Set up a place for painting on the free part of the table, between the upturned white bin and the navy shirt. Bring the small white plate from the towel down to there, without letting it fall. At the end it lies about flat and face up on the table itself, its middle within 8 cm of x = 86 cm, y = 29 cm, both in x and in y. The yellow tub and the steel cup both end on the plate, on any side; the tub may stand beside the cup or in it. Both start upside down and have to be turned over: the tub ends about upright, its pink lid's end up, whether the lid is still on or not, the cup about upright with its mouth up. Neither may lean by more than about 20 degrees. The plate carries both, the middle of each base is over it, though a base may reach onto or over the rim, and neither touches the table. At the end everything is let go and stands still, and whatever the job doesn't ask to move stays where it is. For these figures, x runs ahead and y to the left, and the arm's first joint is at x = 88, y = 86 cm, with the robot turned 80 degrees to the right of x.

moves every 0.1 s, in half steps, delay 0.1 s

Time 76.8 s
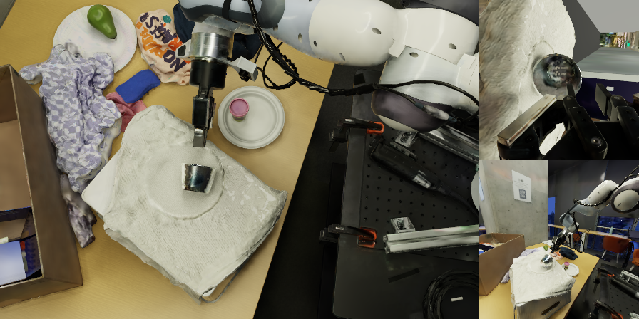C573 R471759334487533407494406467033e562675341

hold
hold
R497504501
R497504501
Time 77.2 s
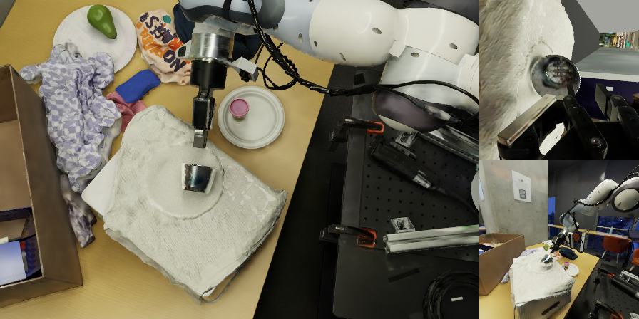C573 R471759334487533407494406467033e562674340

R497504501
R500506489
R500510477502504501500
R500516461
R497518452502506501500
R496520449
R495518451503504503500
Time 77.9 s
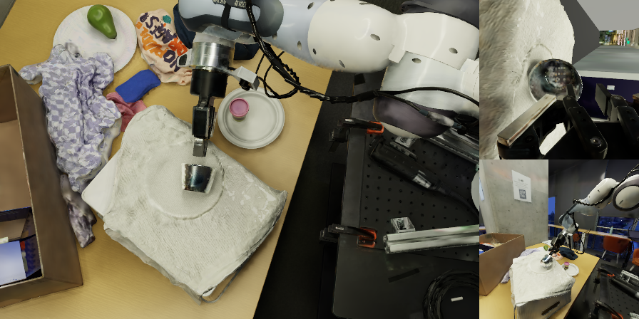C573 R471761329486533407492406468033e562673338

R496516460502502505500
R496514466502502507500
R496508481502502507500
R497506490502502507500
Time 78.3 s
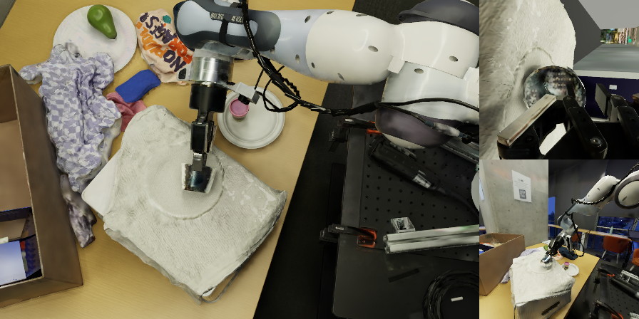C573 R470763322486533407491406468033e561671334

R497502497502502507500
R496502500502500507500
R496502500502500507500
R496502499502500507500
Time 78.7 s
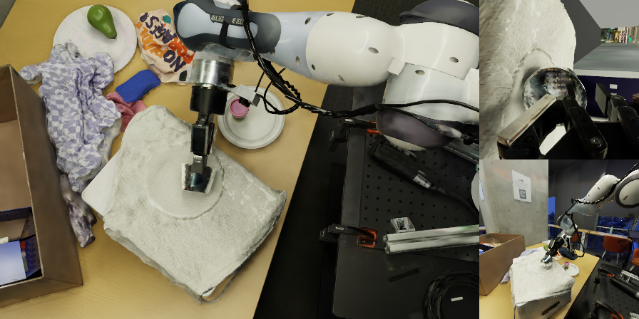C573 R470763322485534407491406467033e561671333

R496502499500500506500
hold
R499500502499500502467
R500498504499500502467
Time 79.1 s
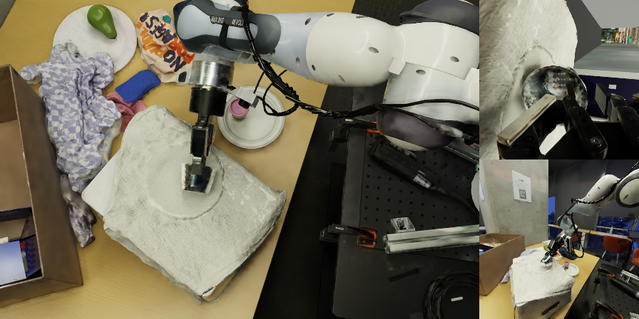C573 R470763321484534407493406467030e562671333

R502498505500500500470
R501498503500500500479
R502500501500500500488
R503500499501498498493
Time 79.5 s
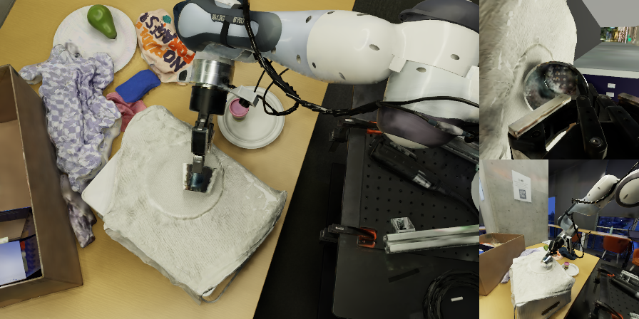C573 R470763322484533407494406467007e562670334

R503500499501498498493
R503500499501498498493
hold
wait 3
R500486500503500499493
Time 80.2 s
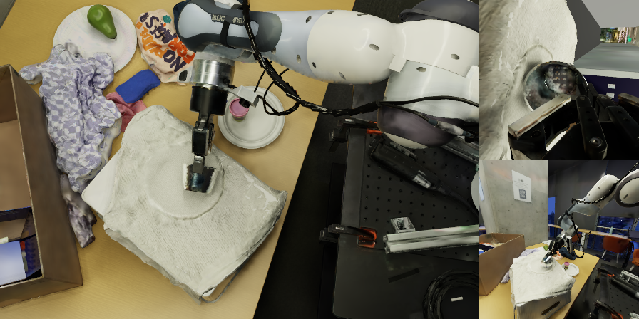C573 R470763322484533407494406467007e562670334

R500470500
R506458507511500498493
R515450512517498496493
R531458527528498494493
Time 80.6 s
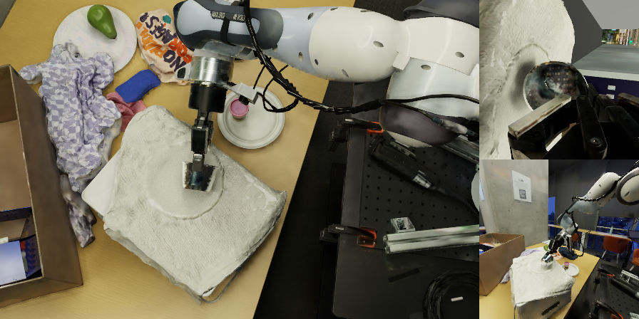C573 R470760322485535408495406465007e563668333

R543470538536498494493
R558486550545498494493
R569496556550498493493
R575502561553496495493
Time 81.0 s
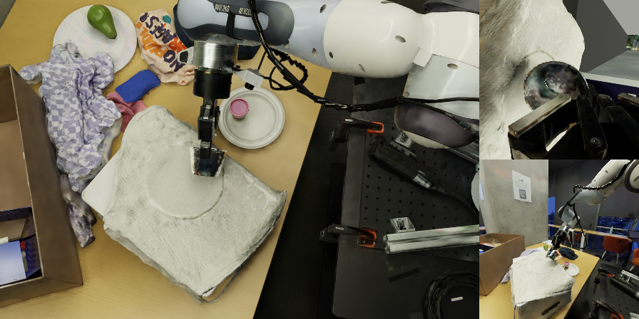C573 R475756329489552415494414449007e566658329

R579504562555494497493
R579504562554492499493
R579502562553490501493
R576504559553488501493
